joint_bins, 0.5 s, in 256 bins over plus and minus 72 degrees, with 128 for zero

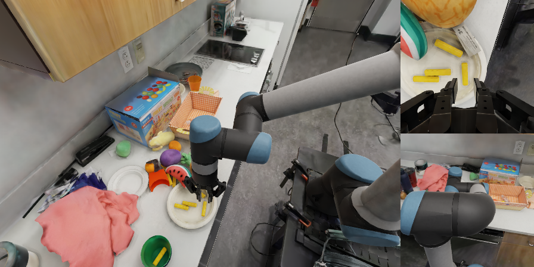R joints -172 -83 117 -120 -80 86, 429 239 77, -8 16 -98, -98 -21 5, 26. Camera 342 486 685, 26 -62 -74, -92 -39 0

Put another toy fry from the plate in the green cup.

129 134 137 110 129 125 77
